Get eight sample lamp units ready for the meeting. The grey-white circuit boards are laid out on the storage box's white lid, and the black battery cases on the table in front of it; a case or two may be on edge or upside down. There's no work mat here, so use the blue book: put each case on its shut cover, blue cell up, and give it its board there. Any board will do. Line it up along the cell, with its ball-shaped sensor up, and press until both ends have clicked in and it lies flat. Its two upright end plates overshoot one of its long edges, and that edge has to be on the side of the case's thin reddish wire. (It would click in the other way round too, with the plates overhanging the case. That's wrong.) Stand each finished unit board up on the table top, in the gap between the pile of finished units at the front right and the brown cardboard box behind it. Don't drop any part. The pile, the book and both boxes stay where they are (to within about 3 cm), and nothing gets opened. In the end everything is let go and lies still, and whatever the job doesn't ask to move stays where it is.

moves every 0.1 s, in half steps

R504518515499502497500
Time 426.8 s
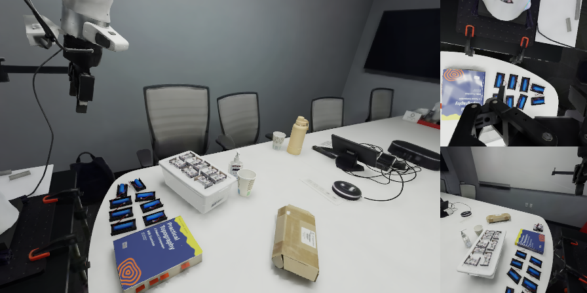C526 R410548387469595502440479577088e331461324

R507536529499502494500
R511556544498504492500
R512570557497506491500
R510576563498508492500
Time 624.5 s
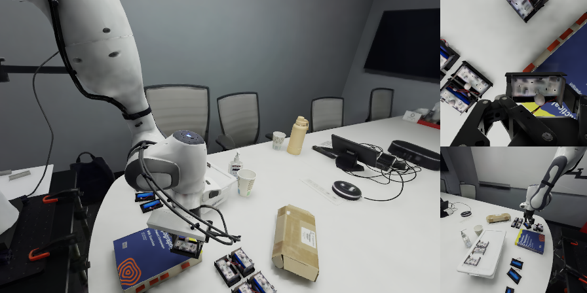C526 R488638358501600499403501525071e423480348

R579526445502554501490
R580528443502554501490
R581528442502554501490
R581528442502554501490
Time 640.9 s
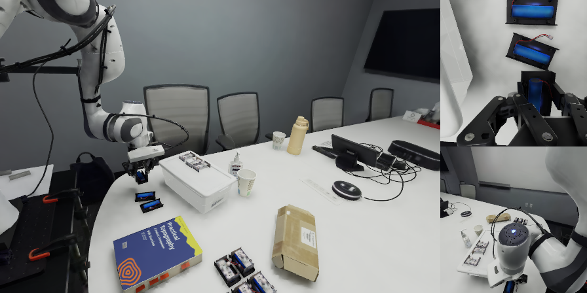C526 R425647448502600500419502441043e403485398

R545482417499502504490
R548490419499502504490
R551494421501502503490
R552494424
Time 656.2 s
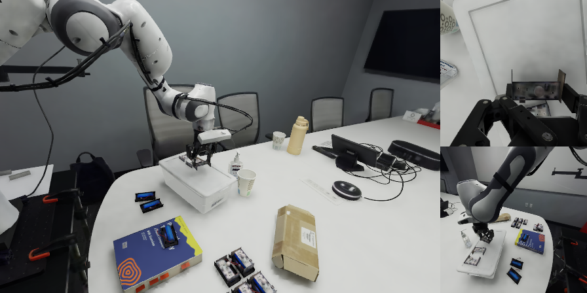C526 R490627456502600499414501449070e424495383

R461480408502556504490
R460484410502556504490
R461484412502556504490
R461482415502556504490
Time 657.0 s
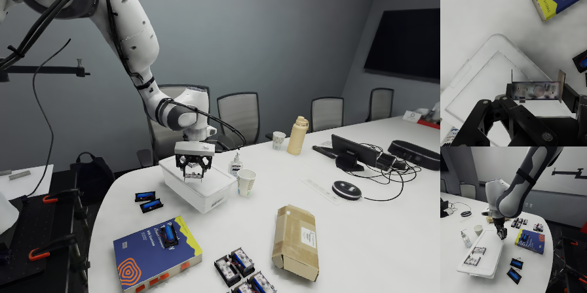C526 R483627430501600499400501501070e418482375

R465482420502556501490
R465482423502556501490
R465482423503556502490
R467484424503554502490
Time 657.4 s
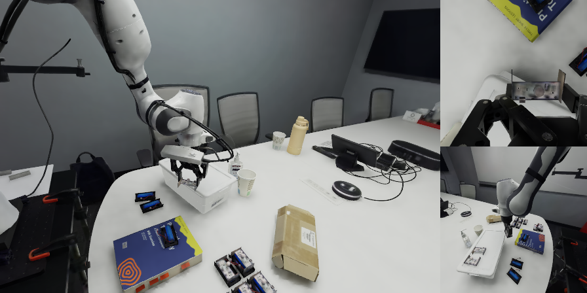C526 R480627418501600498404501529070e415477372

R467484424503554502490
R468484422503554502490
R469484425502556501490
R469484425503556499490
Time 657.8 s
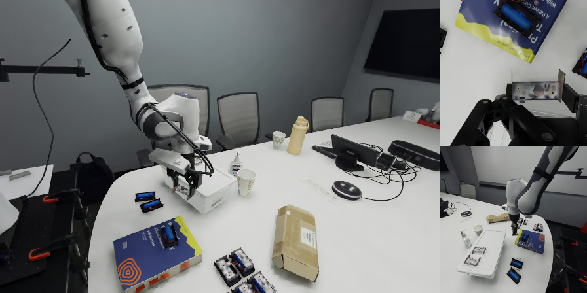C526 R477627406500600498415501553070e412474369

R470484426503556499490
R469488428504554501490
R469492428503554502490
R472504428503554502490
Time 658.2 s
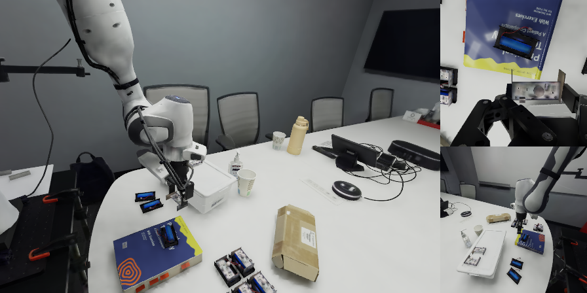C526 R474627394500600499433501574070e410471367

R474514429502554501490
R477532438503548499490
R481542453503538499490
R486542471503528499490
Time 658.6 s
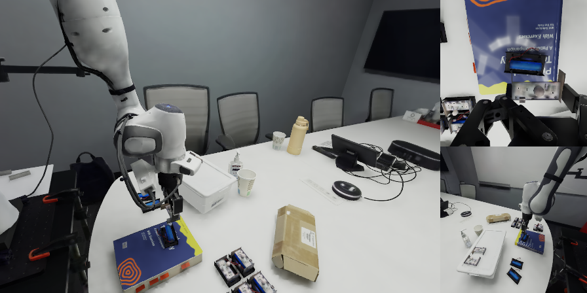C526 R471630384500600499450501587070e410471365

R493548485502518501490
R498548496502512501490
R502544501502508501490
R505540503502506501490
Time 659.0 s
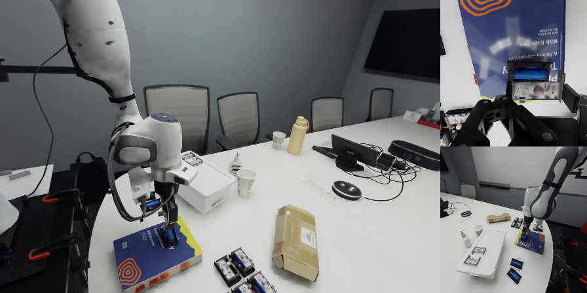C526 R469636381501600499456502590070e414474366

R508536506
R511532505
R513526506
R513526506
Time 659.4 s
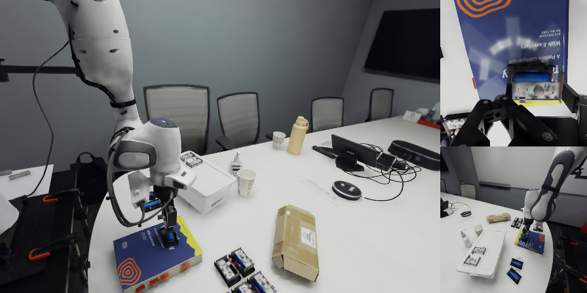C526 R468639381501600498457502590070e416476367

R512526508
R512526508
R510522510
R510518510
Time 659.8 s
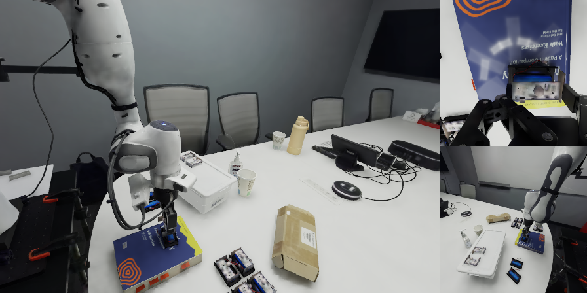C526 R468641380501600498457502590070e417478367

R510514510
R510512510
R510510510
R508510510
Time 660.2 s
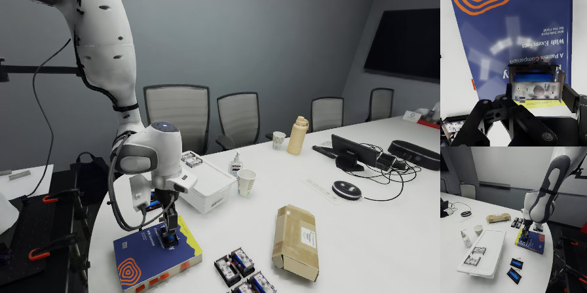C526 R469642381501600499458502591070e418479367

R506508509
R501506506
hold
hold
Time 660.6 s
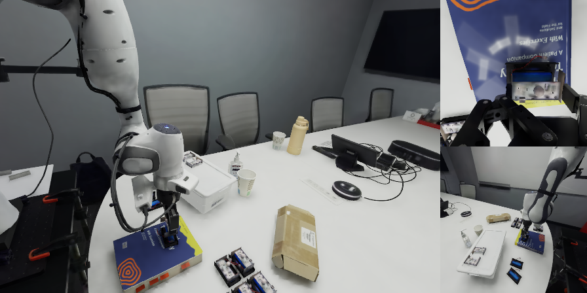C526 R470643382501600499459501591070e419480367

R497496498
R498496499
R498496499
R497496501
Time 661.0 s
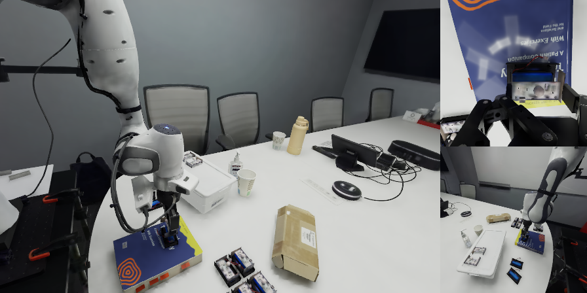C526 R470643382500600499458501591070e419480367

R497496501
R497496501
R498496499
R500496500
R504506501
R509516501
R507524500
R507530500
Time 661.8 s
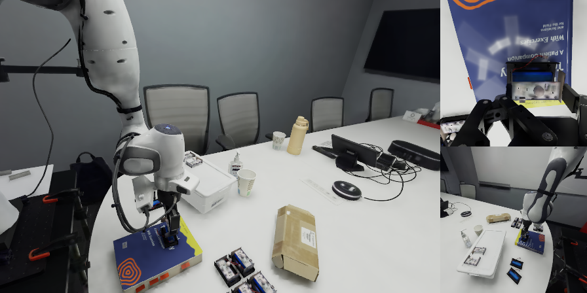C526 R470644382500600499458501591070e420480367

R504536501
R504538501
R504538501
R506536502
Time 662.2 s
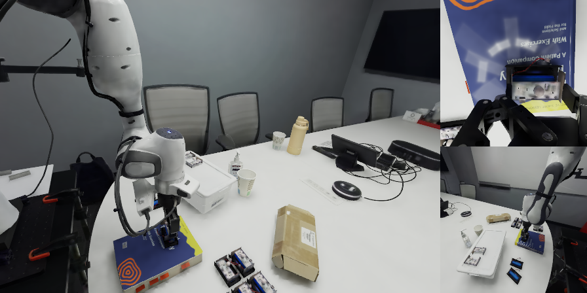C526 R470647382499600499458500591070e422483368

R507536500
R509534501
R509538501
R507542500
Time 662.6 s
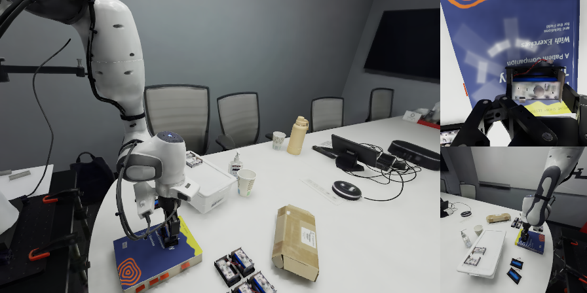C526 R470649382498600499458500591070e423485368

R506546502
R506550502
R506550502
R506548502
R504524501
R503500499
R503478499
R500456500
R498458499
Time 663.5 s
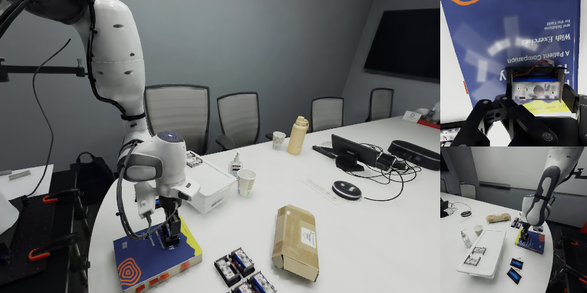C526 R471649382499600499458500591070e423485368

R492464497
R489476495
R487486494
R489492495
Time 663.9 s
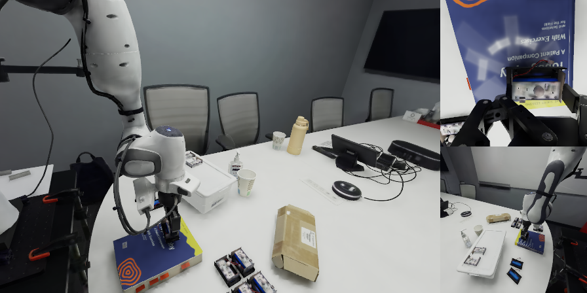C526 R470645382500600500458500591070e421481367

R493496495
hold
hold
R506502499
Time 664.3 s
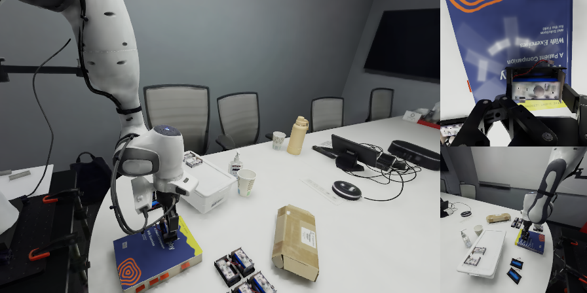C526 R470644381500600499458500591070e420480367

R506502499
R506502499
R506502499
R504502501
R504502501
R504502501
R503502502
R503502502
R503502502
R502502501
hold
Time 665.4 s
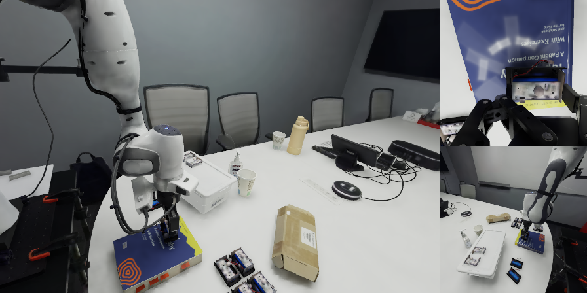C526 R470644381500600499458501591070e420480367

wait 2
R510484492
R520466485
R539458468502496501490
R551456455501494503490
R558462443501492503490
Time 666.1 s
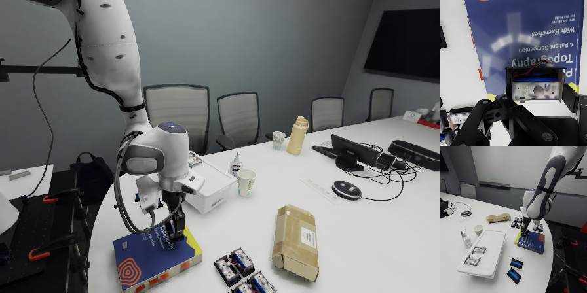C526 R476640378502600499457501590070e419479365

R563470436499492504490
R563480436499490504490
R565488438501490506490
R566494439499488504490
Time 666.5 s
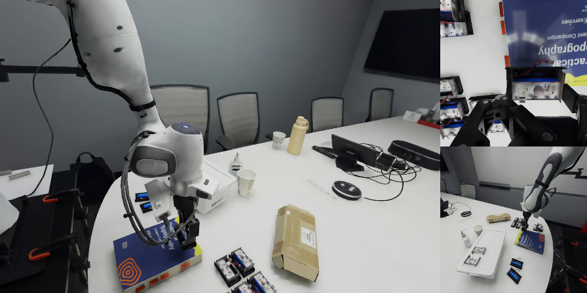C526 R487636368502600500454501589070e420479359

R568500440499488504490
R567510444499488504490
R569518445501488506490
R568534447501490506490
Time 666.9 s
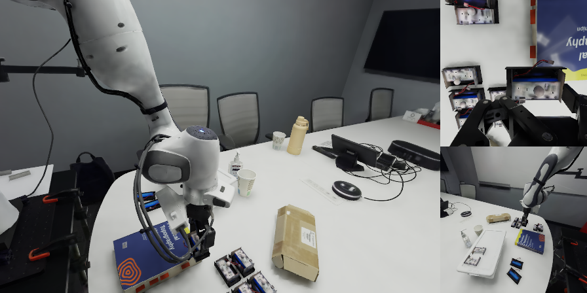C526 R497635359502600499450502587070e423481355

R567546449501490506490
R559566456501490506490
R552580463501492506490
R540590477502492504490
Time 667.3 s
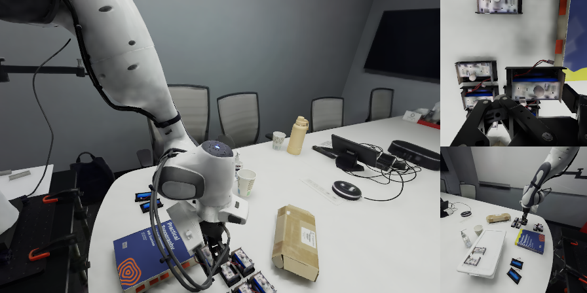C526 R505642352501600499447501585070e429489351

R531590487501494503490
R525582493
R518558498
R516548499
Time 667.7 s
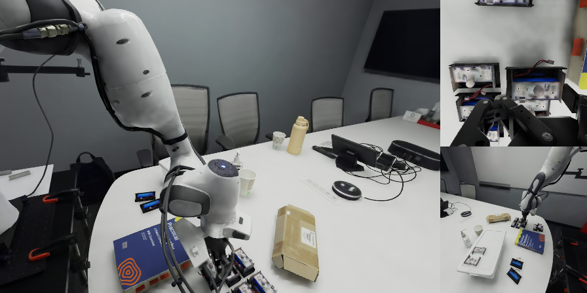C526 R507651351500600499446501584070e434497351

R513540499
R511536498
R508534498
R507534497
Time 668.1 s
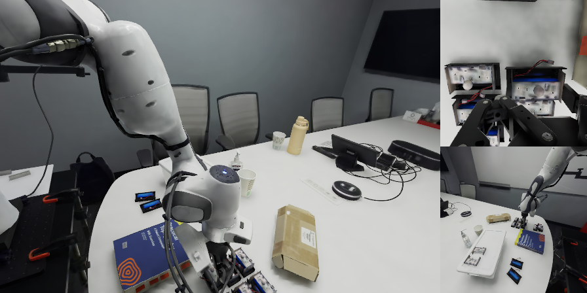C526 R508655351500600499446501584070e436501351

R504528498
R501526498
R497526498
R494526498
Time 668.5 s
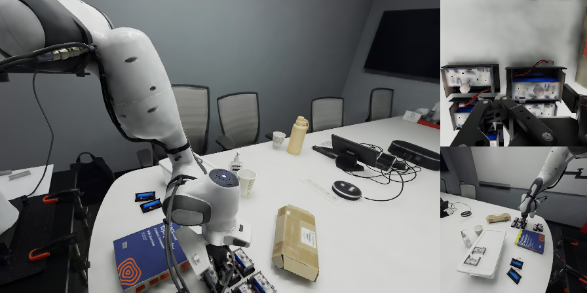C526 R508658351500600499446501584070e436503351

R497522498
R497518498
R499514497
R501510498
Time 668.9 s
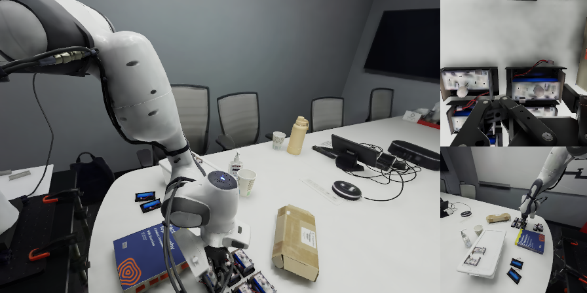C526 R507659351500600499446501584070e437504351

R501510498
R501510498
R501510498
R500508500
